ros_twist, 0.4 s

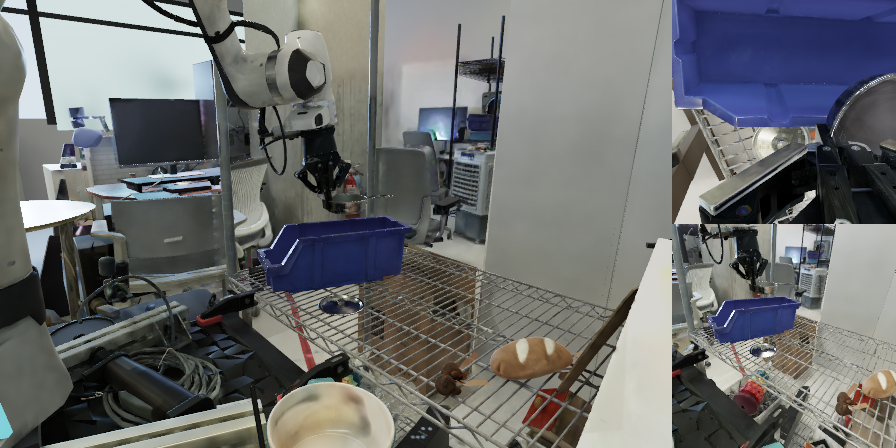R 582 227 170, 15 -1 -99, 97 -21 15, 4. Camera 73 -496 352, 57 78 -25, 80 -59 0

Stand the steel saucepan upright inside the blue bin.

twist: {linear: {x: 0.032, y: 0.058, z: -0.054}, angular: {x: -0.01, y: -0.01, z: -0.04}}
gripper: {position: 0.000}
